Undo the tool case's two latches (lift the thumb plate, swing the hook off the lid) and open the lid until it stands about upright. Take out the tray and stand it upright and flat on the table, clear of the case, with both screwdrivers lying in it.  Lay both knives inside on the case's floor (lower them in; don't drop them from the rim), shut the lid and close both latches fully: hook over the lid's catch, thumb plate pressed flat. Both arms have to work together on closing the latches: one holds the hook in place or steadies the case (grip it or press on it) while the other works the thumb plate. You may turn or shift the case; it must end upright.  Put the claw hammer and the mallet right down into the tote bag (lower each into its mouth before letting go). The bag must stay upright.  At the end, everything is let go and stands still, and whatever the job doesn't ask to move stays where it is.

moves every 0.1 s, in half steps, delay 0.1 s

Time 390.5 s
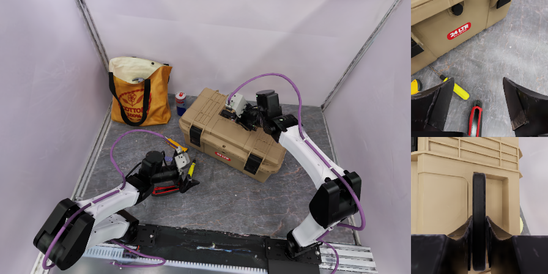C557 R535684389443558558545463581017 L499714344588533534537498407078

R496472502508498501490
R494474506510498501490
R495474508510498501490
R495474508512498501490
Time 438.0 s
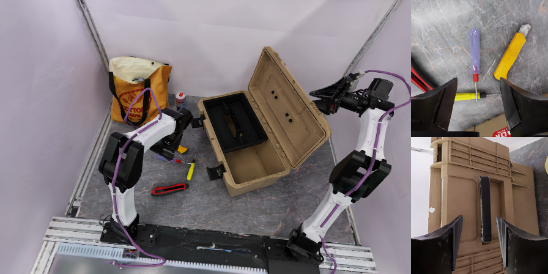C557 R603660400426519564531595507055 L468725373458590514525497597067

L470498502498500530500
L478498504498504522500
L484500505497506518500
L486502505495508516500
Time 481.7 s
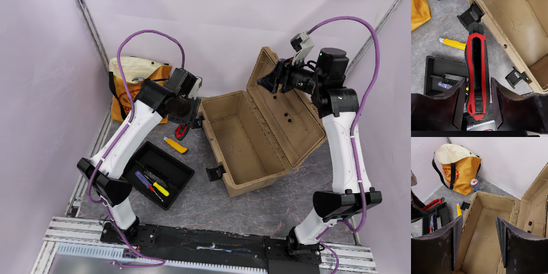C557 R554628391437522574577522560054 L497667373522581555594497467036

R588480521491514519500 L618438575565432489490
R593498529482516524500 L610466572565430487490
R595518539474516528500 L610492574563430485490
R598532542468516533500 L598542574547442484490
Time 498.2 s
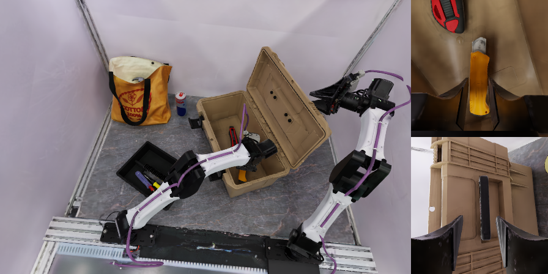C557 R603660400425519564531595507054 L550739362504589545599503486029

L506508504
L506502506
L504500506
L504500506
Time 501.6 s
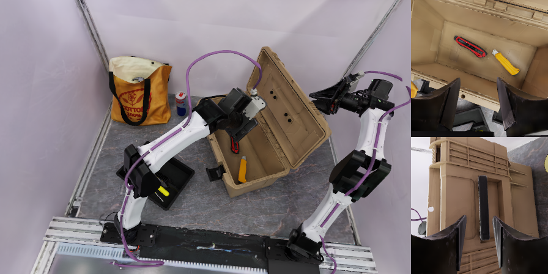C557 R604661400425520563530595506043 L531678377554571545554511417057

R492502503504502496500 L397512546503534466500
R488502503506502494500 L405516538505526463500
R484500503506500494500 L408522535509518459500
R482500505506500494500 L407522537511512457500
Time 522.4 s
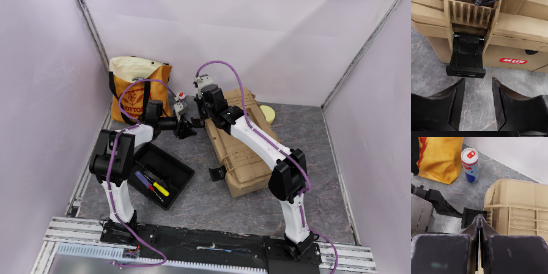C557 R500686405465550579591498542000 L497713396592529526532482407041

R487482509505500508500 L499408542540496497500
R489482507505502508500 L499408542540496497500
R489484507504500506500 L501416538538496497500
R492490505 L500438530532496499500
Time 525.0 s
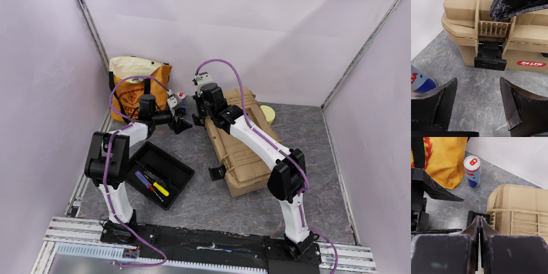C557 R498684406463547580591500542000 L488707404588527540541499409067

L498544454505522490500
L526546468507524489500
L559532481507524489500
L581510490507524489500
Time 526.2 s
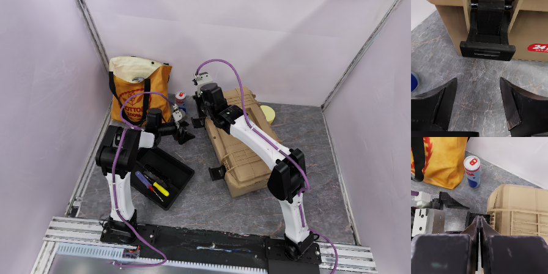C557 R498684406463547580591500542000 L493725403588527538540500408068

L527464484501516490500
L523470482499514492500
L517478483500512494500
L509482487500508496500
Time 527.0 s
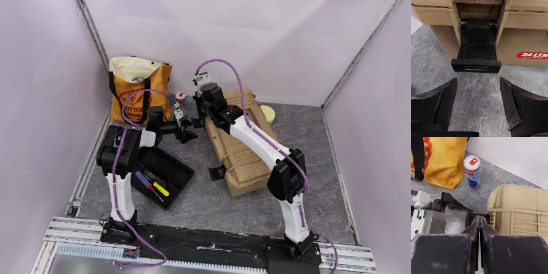C557 R498684406463547580591500542000 L497721401592523532533498406068

L498496502
hold
L498506502
L498506502
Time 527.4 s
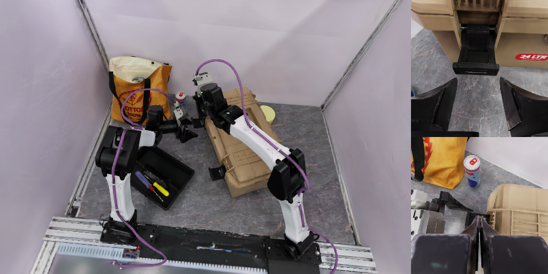C557 R498684406463547580591500542000 L497720401592523532533498406068

L498504502
L498504502
L498504502
L498504502
L498504502
L498504502
R510496501 L506504506500500500495
R518494503 L515504509500500500495
R532488503500502500500 L531506514
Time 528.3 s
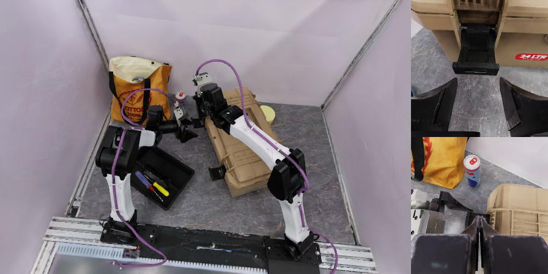C557 R498685406464548580591500542000 L497719401592523532533498406065

R536476503 L541512515
R539466507 L537522511
R539452507506502506500 L531530510494500502500
R532444503508500505500 L523530512494500502500
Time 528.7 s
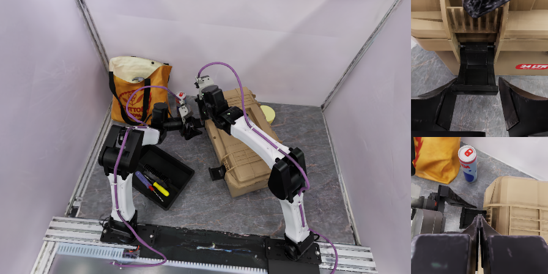C557 R501689406466551579591499540000 L502717403593522531531501405063

R526442500508498505500 L521526514
R522442498508498505500 L523528510494500500500
R520448498508498505500 L516532503492498501500
R520452498508498503500 L516534503490498501500
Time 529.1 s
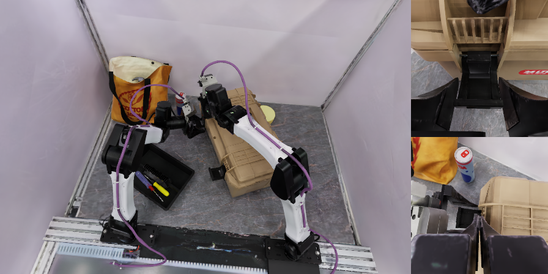C557 R503687407466551579592500540000 L505717405593522530531502405063

R518454501508498503500 L516530505492498501500
R514452501508498503500 L519526509
R514452501508500503500 L517526507
R514450501508500503500 L510526505
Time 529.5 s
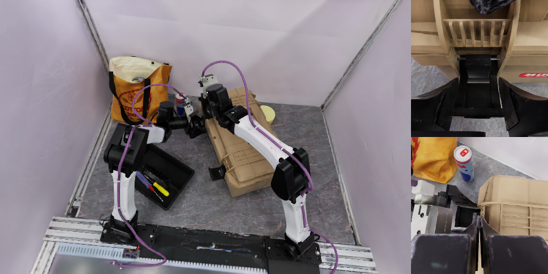C557 R504687407466551579592500540000 L508718406593522530531501405063

R514454501508500503500 L506526504
R510462501506500504500 L502528502
R504480500 L504528502
R498496500 L502528502
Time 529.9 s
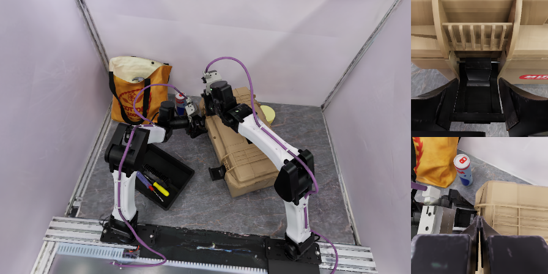C557 R506681407465547581592500540000 L508718406593522530531500405063

R494508502 L504524502
R494508502 L502512502
R494508502
R494508502 L502492502
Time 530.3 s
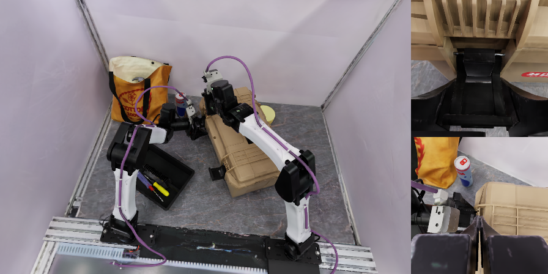C557 R506680407465547581592500540000 L508722406592524530532497405063

R496508502 L500494502
R496510502 L500496500
R496514500
R496514500
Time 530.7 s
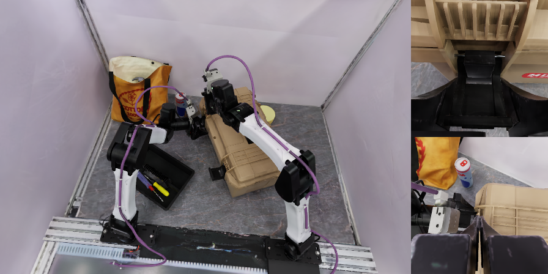C557 R506680407464546581592500540000 L508722406592523530532498405063

R496514500
R496514500 L500496498500502500495
R498510500 L500496498500502500495
R500504500 L500494498500502500494
L500494498500502500494
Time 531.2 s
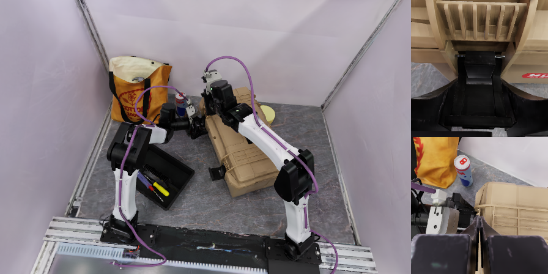C557 R506681407465547581592500540000 L508721406592523530532498405058

L500494498500502500494
L502494496500502502494
L500494496500502502494
L500494498500500500494
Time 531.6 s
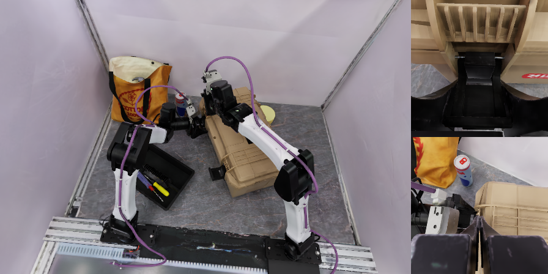C557 R506682407465547581592500540000 L509721406593523530531498405050

L500494498500500500494
L500494498500500500495
L500494498500500500495
L500494498500500500507
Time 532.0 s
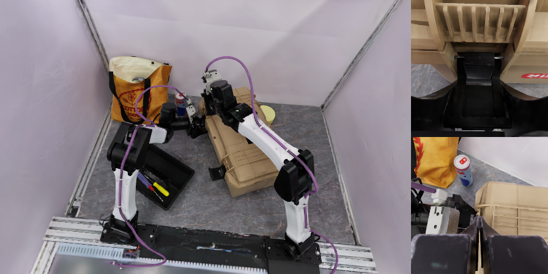C557 R506682407465547581592500540000 L509721406593523530531498405050

L500494498
L500494498
L500494498
L500494498
L500496498
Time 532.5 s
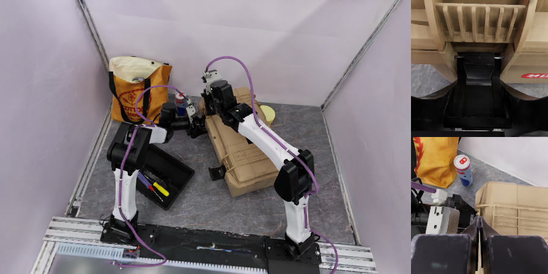C557 R506682407465547581592500540000 L509721406593523530531498405050

L500496498
L500496498
L500496498
R500498500500500500508 L494492496
L488490495
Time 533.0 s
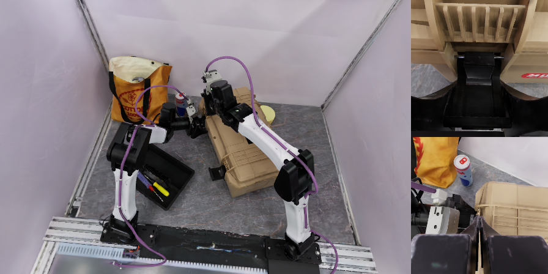C557 R506682407465547581592500540000 L508721406592524530531498405050

L477484490
L467478487
L462468481
L460462481504504498500
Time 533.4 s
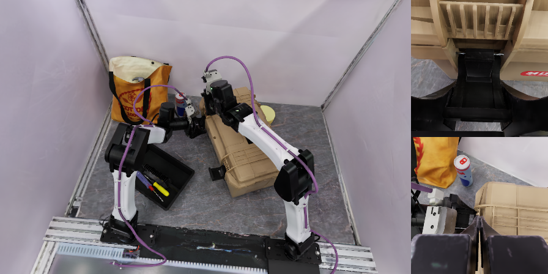C557 R506681407465547581592500540000 L505720405591526532533497406050

L464454481504506496500
L467446483504508496500
L473442484506508494500
L479440486506508494500
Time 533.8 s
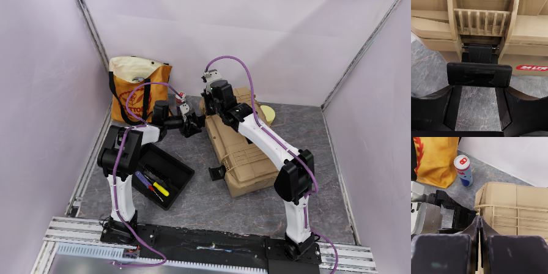C557 R506681407465547581592500540000 L500715403591527532534497406050

R496504498 L487440489506508494500
R492504497 L493444491504508494500
R492504499 L499458492502508494500
R486508497 L502464494500508494500
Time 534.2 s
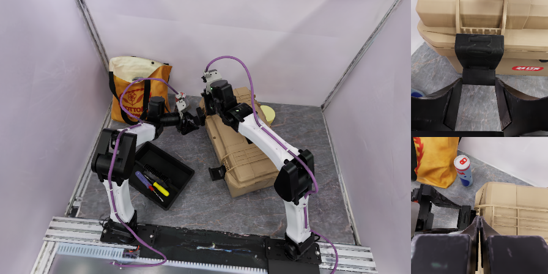C557 R506681407465547581592500540000 L498708403591526533534500406051

R480510496 L504466496500508494500
R480514496 L504466496500508494500
R482518495 L504464496500508494500
R484520499 L504464498502506494500
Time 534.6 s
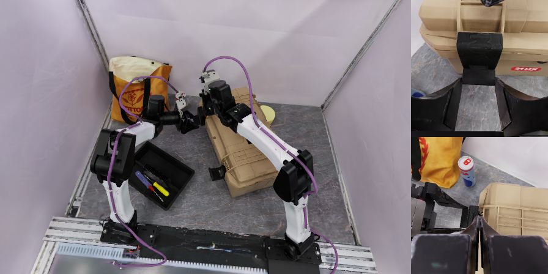C557 R503681406463547580591500541000 L498707403591526532534499406050

R486520501 L504464498501506492500
R484520501 L506464498501506492500
R484518501 L504466500501506492500
R488514503 L504466500501506492500
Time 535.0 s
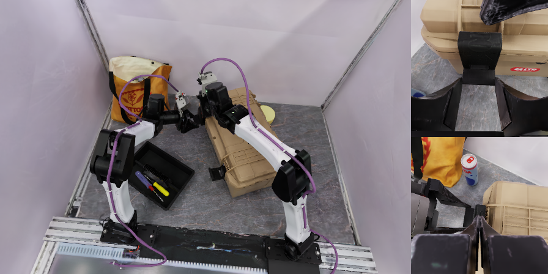C557 R501683405463548580591500542000 L498706403591527532534499406050

R494510504 L504468500501506492500
R498508506 L504468500503506492500
R501506508 L504468500503506492500
R501508508 L504468500503506492500
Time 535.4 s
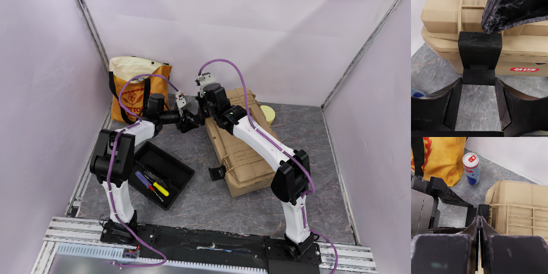C557 R500683404463548580591500542000 L498706403591527532534498406050

R499506508 L506472498504506494500
R499506508 L504484498504504496500
R498506506 L502496496
L500502498
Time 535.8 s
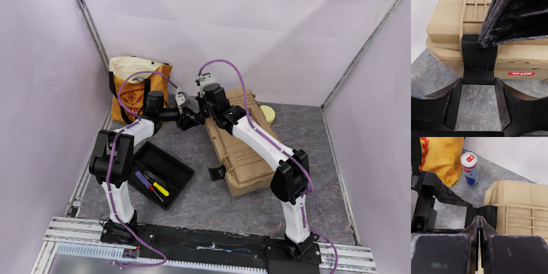C557 R501684405465548580592500540000 L499702403592524531532498405050

R498496500 L502502498
R498496498 L502504496
L502502498
hold
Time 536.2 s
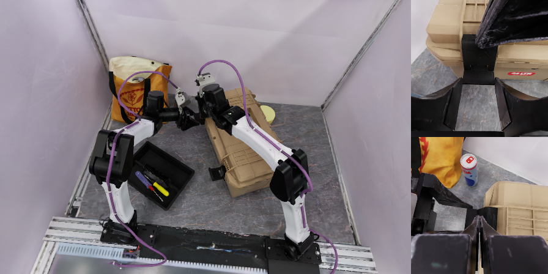C557 R500684405465547581592500540000 L499702403592524531532498405050

hold
hold
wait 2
R492514495 L500502498502502500508
R483528491500498500500
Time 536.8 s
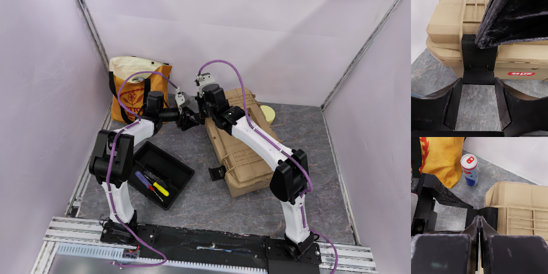C557 R500684405465547581592500540000 L499702403592523531532498405050

R483544491
R489556493
R504542500
R513522507 L500504502
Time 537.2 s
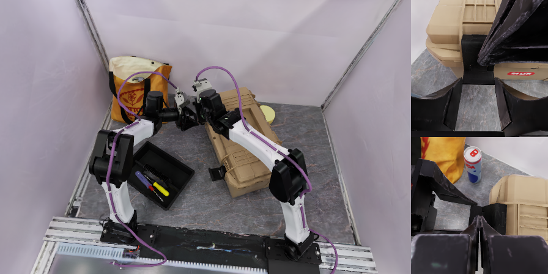C557 R498692404464549580591499541000 L499702402593523530531498405050

R519504511
R523494510
R525490508 L498506502
R525486508 L498508502
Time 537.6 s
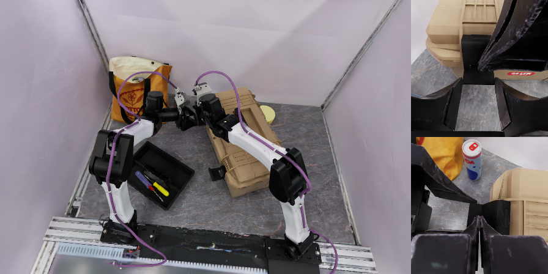C557 R498695404464549580591500541000 L499702402593523530531498405050

R518480505 L496516500502500498500
R518480503 L494526500502500496500
R520480502 L494534500502498494500
R522482502 L496542500
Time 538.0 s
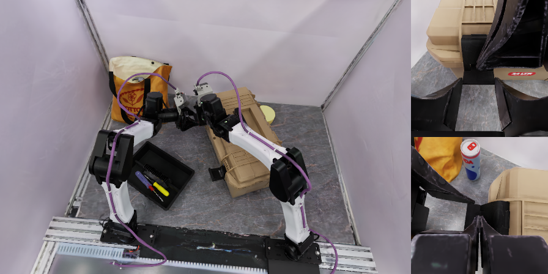C557 R499695404464548580591500541000 L499702402593519530530501405050

R522482504 L498546500494498496500
R521486506 L498552502490498499500
R519492507 L498558504488496499500
R519496507 L498564504488496499500
